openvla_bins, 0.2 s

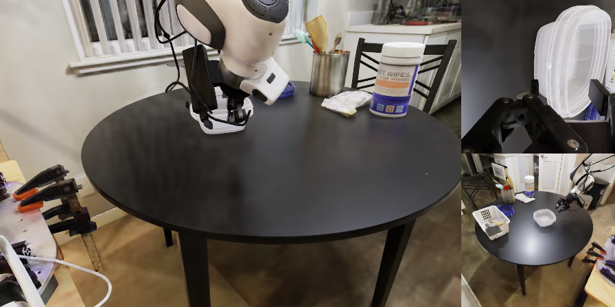R -5 -116 675, -15 25 96, -19 -96 22, 56. Camera 311, -4 -88 -47

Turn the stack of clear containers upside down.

129 129 128 128 129 128 165
